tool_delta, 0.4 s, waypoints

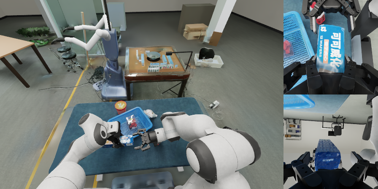R -55 824 350, -97 10 -20, 21 6 -98, 85. L -134 805 347, 47 88 4, 10 -1 -100, 50. Camera 1063, 0 72 70, 100 0 0

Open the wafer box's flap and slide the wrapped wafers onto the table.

R499520500502500500500 L500500500500500500460
